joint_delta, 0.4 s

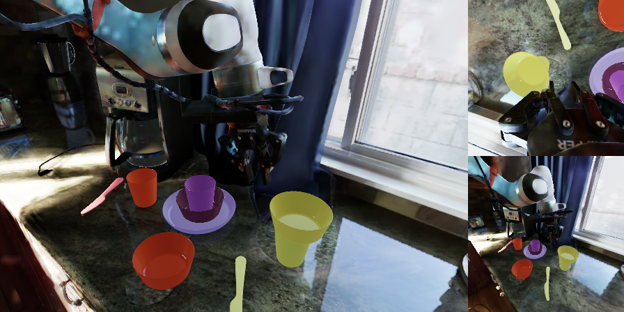R joints -14 7 5 -113 -15 126 -10, 595 -135 179, 6 -22 -97, -15 96 -23, 35. Camera 193 -407 481, 68 57 -47, 64 -76 1

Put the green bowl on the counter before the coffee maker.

R496533492530478493492499
